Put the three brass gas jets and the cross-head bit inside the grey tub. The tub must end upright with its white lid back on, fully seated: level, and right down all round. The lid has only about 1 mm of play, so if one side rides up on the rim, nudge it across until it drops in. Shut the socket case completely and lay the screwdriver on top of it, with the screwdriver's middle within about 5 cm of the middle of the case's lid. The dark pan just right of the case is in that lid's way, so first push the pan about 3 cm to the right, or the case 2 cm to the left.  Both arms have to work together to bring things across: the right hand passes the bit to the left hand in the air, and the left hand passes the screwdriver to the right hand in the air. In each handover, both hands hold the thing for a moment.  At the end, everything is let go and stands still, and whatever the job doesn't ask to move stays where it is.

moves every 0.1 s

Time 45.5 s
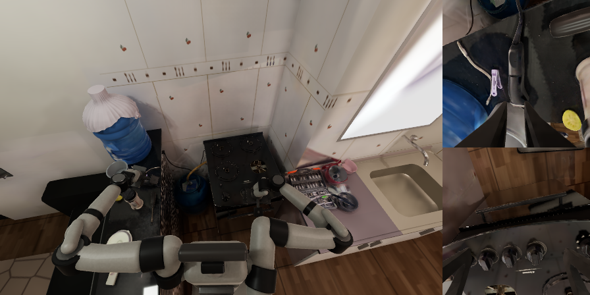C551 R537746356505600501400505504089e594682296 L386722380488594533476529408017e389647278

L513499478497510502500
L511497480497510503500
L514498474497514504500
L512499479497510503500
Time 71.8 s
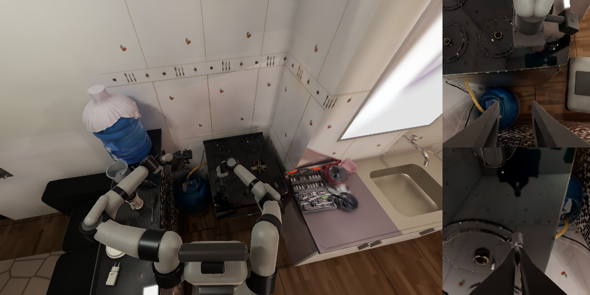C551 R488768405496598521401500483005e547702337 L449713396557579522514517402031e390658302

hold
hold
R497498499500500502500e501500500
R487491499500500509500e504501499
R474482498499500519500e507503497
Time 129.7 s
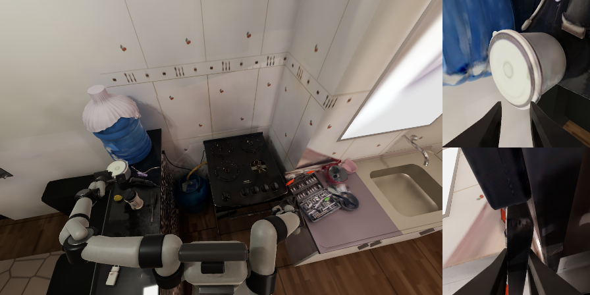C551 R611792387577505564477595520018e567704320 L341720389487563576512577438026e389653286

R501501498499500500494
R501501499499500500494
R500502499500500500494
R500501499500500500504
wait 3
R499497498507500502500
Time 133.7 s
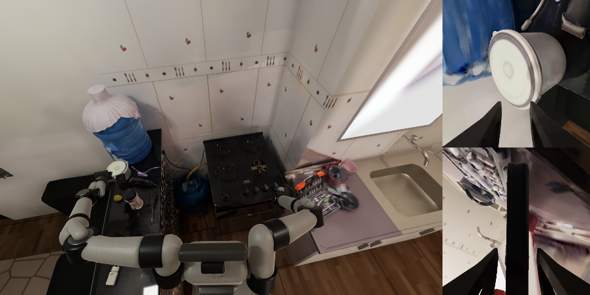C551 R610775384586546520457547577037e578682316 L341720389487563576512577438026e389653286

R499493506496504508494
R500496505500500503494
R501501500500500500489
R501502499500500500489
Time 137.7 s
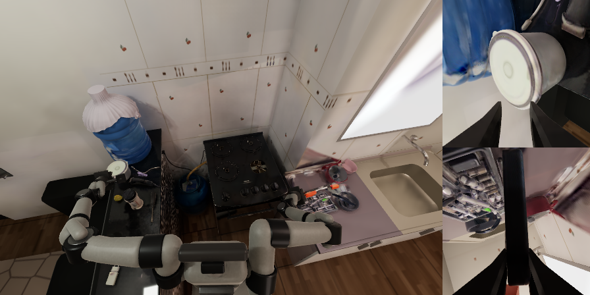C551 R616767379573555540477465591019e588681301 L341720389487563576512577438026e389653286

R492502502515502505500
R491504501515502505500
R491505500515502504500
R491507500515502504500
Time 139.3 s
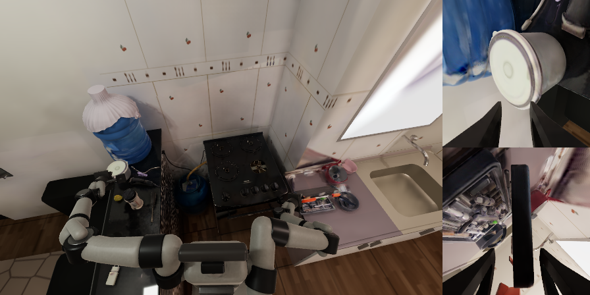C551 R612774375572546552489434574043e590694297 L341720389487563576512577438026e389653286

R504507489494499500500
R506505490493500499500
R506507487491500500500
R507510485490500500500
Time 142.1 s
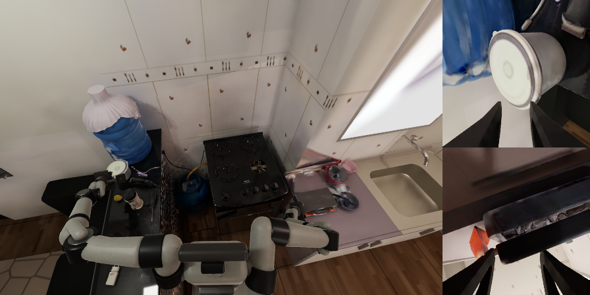C551 R617788363571562533487465593044e589691298 L341720389487563576512577438026e389653286

R501503498
R501503498
R500503498
R501503498
R501503498
R501503498
R501503498
R501503498
R500503498
R500503498
R501503498
R501503498
R499497497
R498491497
R497487497
R499484497
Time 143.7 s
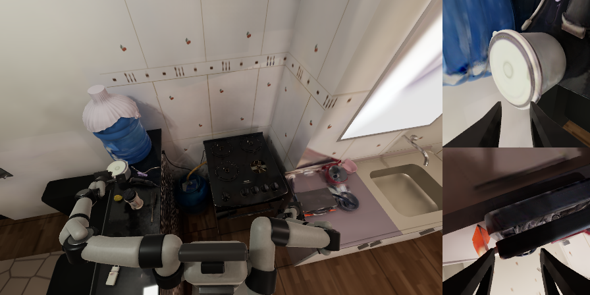C551 R614786362569564533487466593044e590689297 L341720389487563576512577438026e389653286

R501482497
R500483497
R499484497
R499483496
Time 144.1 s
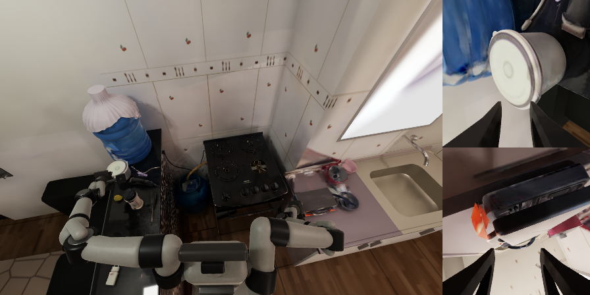C551 R612780361569564533487466593044e591684296 L341720389487563576512577438026e389653286

R500484497
R502489498
R503495498
R502498498
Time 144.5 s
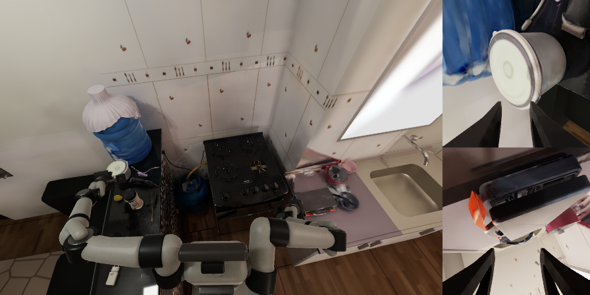C551 R612777361570563534487465593044e591682296 L341720389487563576512577438026e389653286

R502499498
R502499498
R502499498
R502499498
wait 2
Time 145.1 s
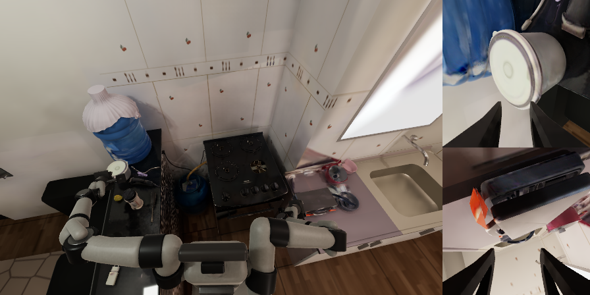C551 R613777361570563533487465593044e591682295 L341720389487563576512577438026e389653286

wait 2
L512494494497506504500
L525488489494511507500
L520487492496509505500
L519484492497509505500
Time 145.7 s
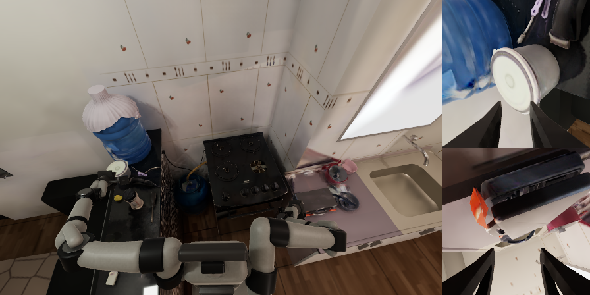C551 R613777361570563533487465593044e591682295 L348717386490567574499574433026e390649280

L526488487493512507500
L523489490495510504500
L521485492496510505500
L526488487494513507500
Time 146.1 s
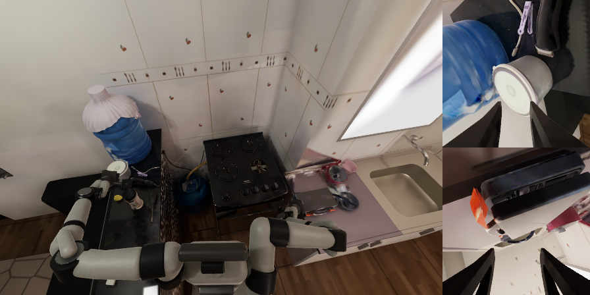C551 R613777361570563533487465593044e591682295 L357713381495572569482567428026e391646274

L522489491496510505500
L521488491496510505500
L526489486493513507500
L522489490495510505500
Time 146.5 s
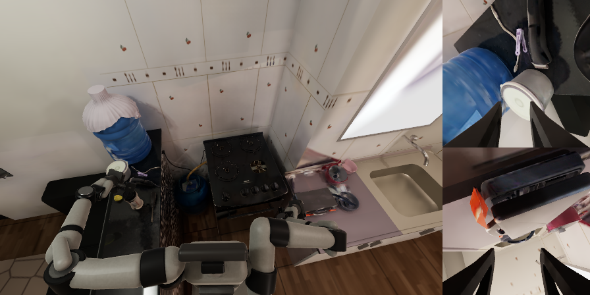C551 R613777361570563533487465593044e591682295 L366709377499577564467561428026e392644268

L521488491495510505500
L526489486493513507500
L521489491496510505500
L519492491496510505500
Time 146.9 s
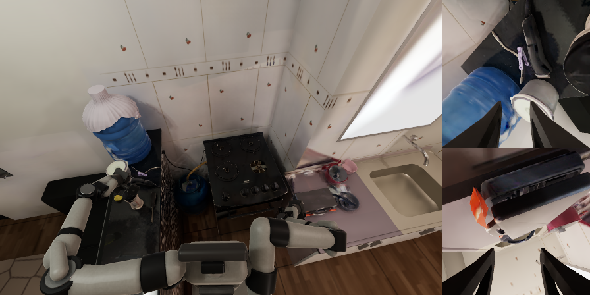C551 R613777361570563533487465593044e591682295 L376705373503582558451552430026e393643264

L522496485493513508500
L527498484493516509500
L525502484493516509500
L520511483492516508500
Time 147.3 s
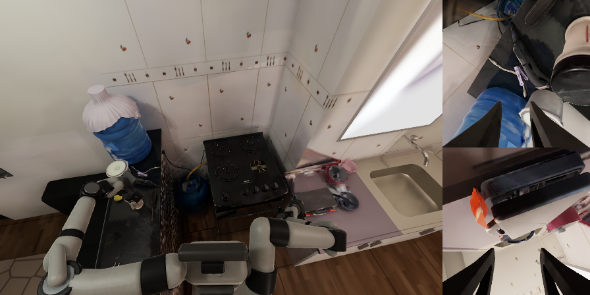C551 R613777361570563533487465593044e591682295 L385706367504587548432538438026e394643261

L518516483492516508500
L515524482492516508500
L516529482492516508500
L511519490495510505500
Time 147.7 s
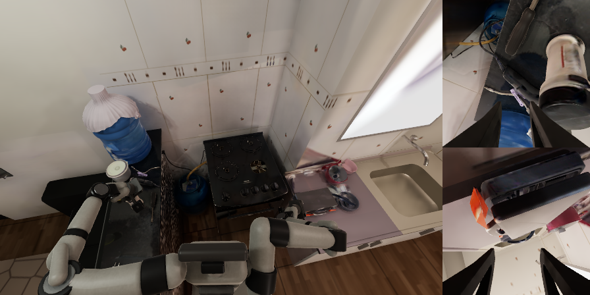C551 R613777361570563533487465593044e591682295 L390714360502592538417523449026e394643262

L511520490495510504500
L511527486494514506500
L511525486494511504500
L510523488494510504500
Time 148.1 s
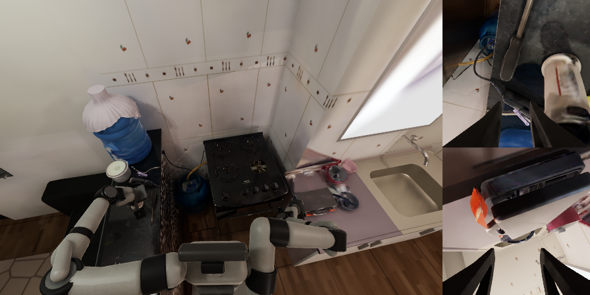C551 R613777361570563533487465593044e591682295 L392723355500595532409513460026e393643263

L509522489495511505500
L512524487494511504500
L508516491495507502500
L506511494497505501500
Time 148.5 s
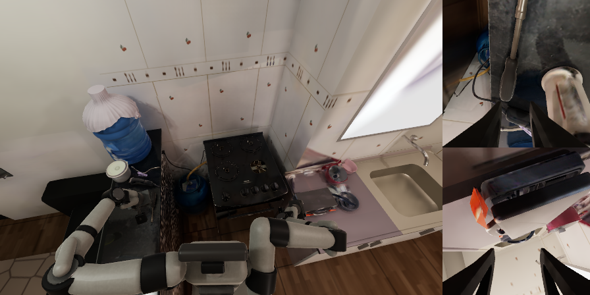C551 R613777361570563533487465593044e591682295 L394729352498596527405507469026e393644265

L506512494497506502500
L507514492496506502500
L506512494497505501500
L506509495498505501500
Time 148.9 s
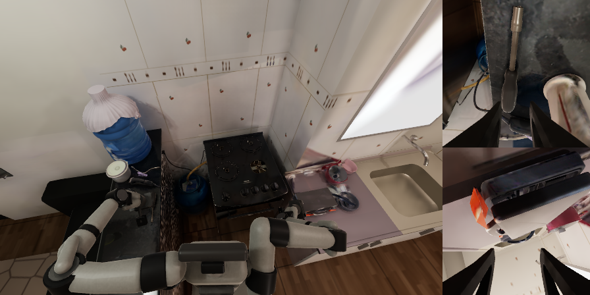C551 R613777361570563533487465593044e591682295 L395733350496597525403503475026e393644266

L505509495497504501500
L506509496497504501500
L505509495497504502500
L504508495498503501500
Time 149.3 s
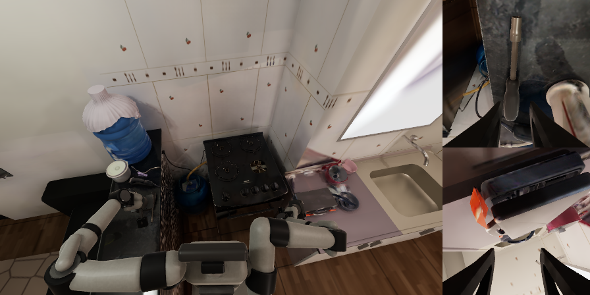C551 R613777361570563533487465593044e591682295 L396736349495597523402500479026e393644267

L503505497
L502503498
L503503499
L503503499
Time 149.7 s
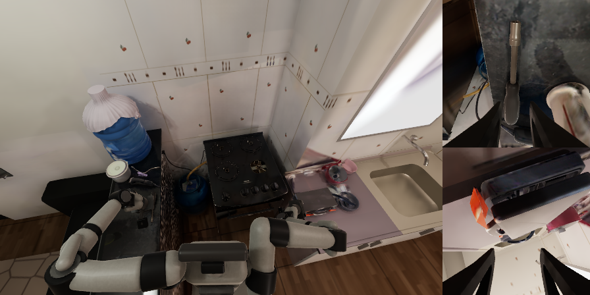C551 R613777361570563533487465593044e591682295 L397736348495597522402500480026e393644267

L502502499
hold
hold
L501511502500502500495
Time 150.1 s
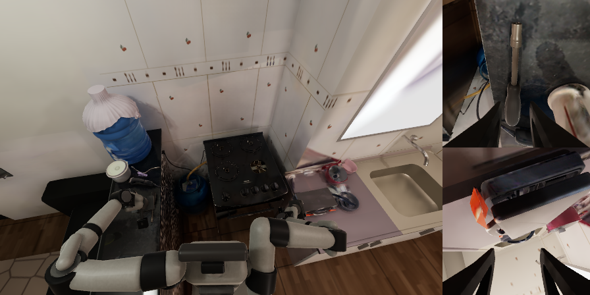C551 R613777361570563533487465593044e591682295 L397737348496597522402500481026e393644268

L501520503500503500495
L500522503499502500500
L498514503
L497510505
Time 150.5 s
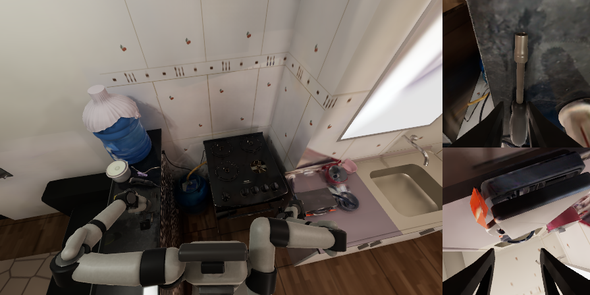C551 R613777361570563533487465593044e591682295 L398744349497598521401500485022e392646273

L497510504
L497509503
L496507503501500500500
L496507503
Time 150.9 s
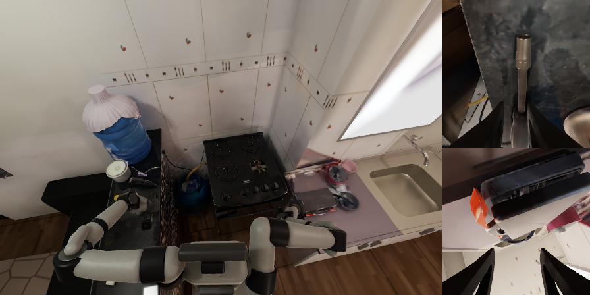C551 R613777361570563533487465593044e591682295 L398748349497598521401500485022e391646275

L496507502
L497505502
L497503503
L496503503
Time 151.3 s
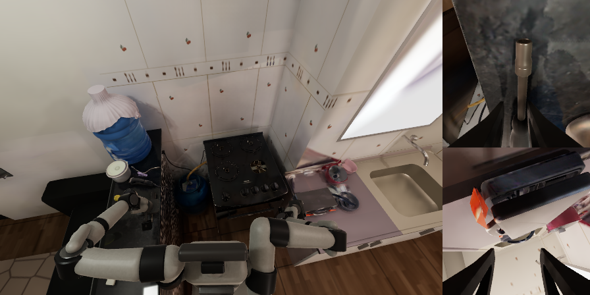C551 R613777361570563533487465593044e591682295 L398750350497598521401501485022e391647276

L496502503
L496500502
L497499502
L497499502
L497499502
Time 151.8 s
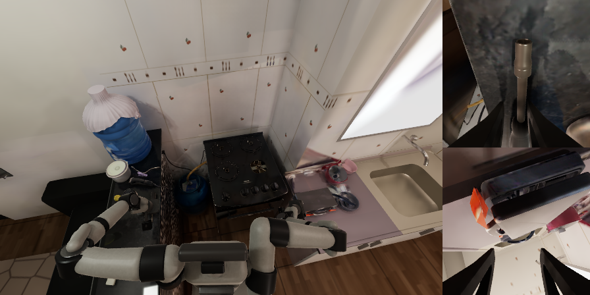C551 R613777361570563533487465593044e591682295 L398750350497598521401500485022e391647277

L497499502
L498499501
hold
hold
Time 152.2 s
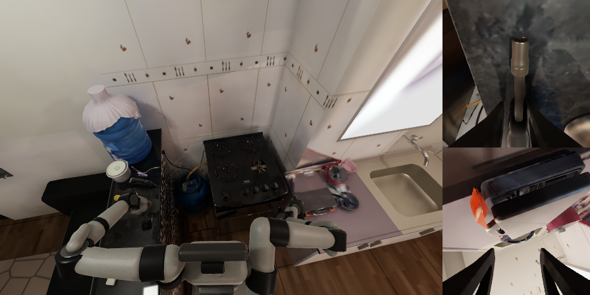C551 R613777361570563533487465593044e591682295 L398750350497598521401500485022e391647277

L499500500500500501478
L500500500500500500478
L500500500500500500492
L500500500500500500494
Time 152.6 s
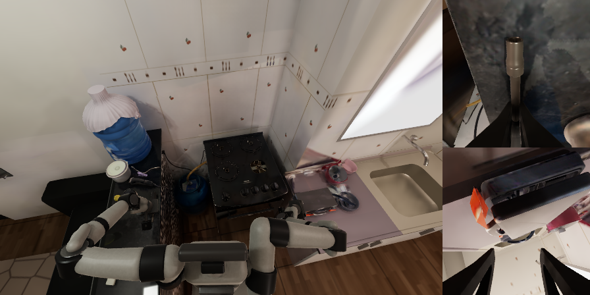C551 R613777361570563533487465593044e591682295 L398750350497598521401500485007e391647277

L499500500500500500494
L500500500500500500494
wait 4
L500495500
L500489499
L502477497
L504467494
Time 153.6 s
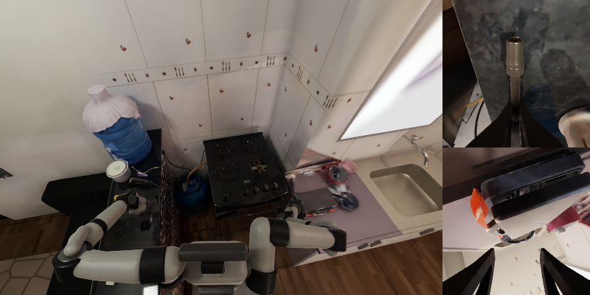C551 R613777361570563533487465593044e591682295 L398746348497598520401500485007e392646274

L515469506501503497494
L524476518501506494494
L530483519500508493494
L532486520500509492494
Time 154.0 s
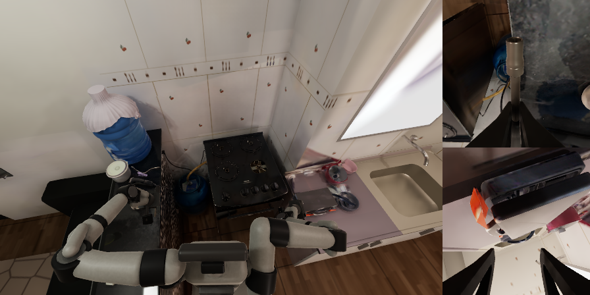C551 R613777361570563533487465593044e591682295 L405738353504598521401506491007e392645275

L531488521499508492494
L532489522499508492494
L524494513499506494494
L523494512499505494494
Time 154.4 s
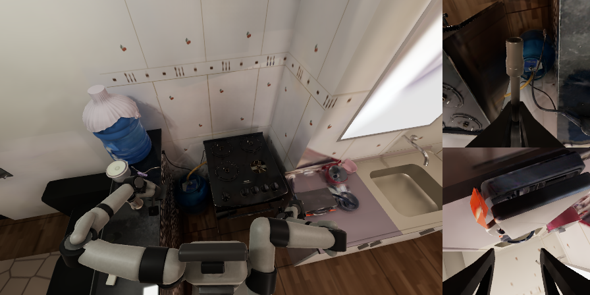C551 R613777361570563533487465593044e591682295 L416734361515597521401515501007e393645283

L526492516499506493494
L533489521500508492494
L526493513499506494494
L523494511498506494494
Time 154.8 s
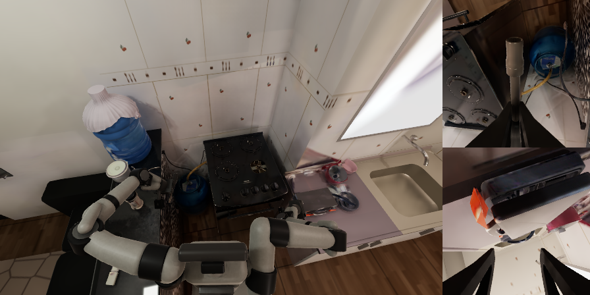C551 R613777361570563533487465593044e591682295 L426731368526595518403525509007e394646292

L526492515498507493494
L533488521500508492494
L525493513500506494494
L522495512499506495494e501510518
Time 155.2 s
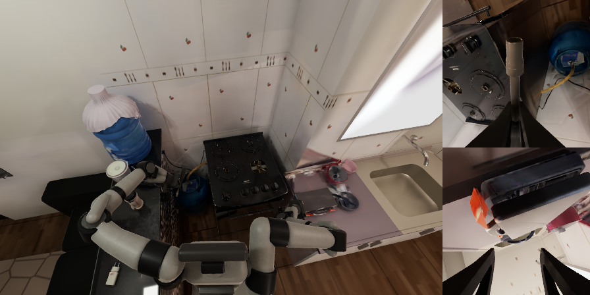C551 R613777361570563533487465593044e591682295 L436727375536592516407533517007e396648300

L525493515498506494494
L531491519499507492494
L525494510499506494494
L519495509499505496494
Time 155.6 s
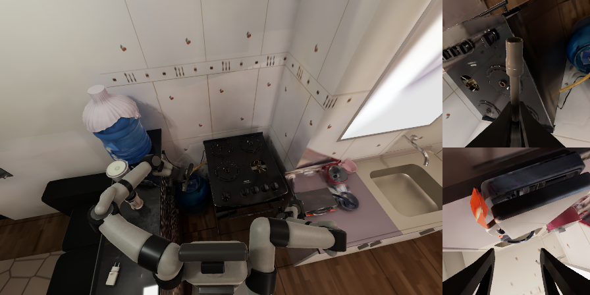C551 R613777361570563533487465593044e591682295 L445724381544589512412541523007e398652307

L516494509499505496494
L517494510500504495494
L516496506499504496494
L511497505499503497494
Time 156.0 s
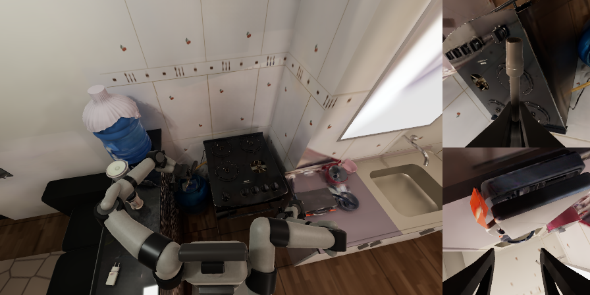C551 R613777361570563533487465593044e591682295 L450723385549587510415545527007e400653312

L509496505499503498494e500510508
L509496503499503498494e499510506
L508499502
L507500501499502499494
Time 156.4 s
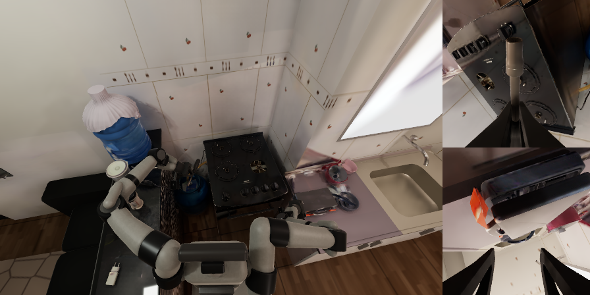C551 R613777361570563533487465593044e591682295 L453722387551585508417547529007e400656314

L507498503500502498494
L505497502
L503498500
L502498500e498505502
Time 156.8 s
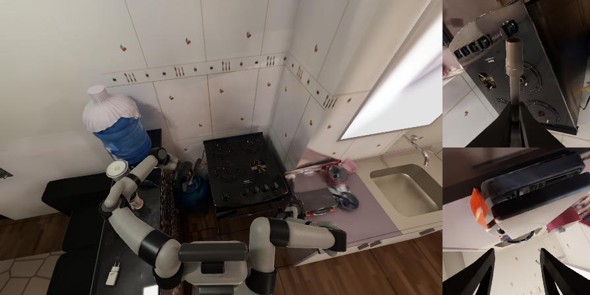C551 R613777361570563533487465593044e591682295 L454721388553585508418548530007e400657315

L502497500e498505501
L501500498
L501500497
hold
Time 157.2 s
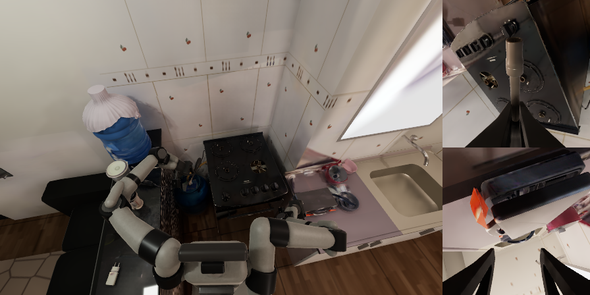C551 R613777361570563533487465593044e591682295 L454721388553584508418549530007e400658316

hold
hold
hold
R494501505500498501500e500501501
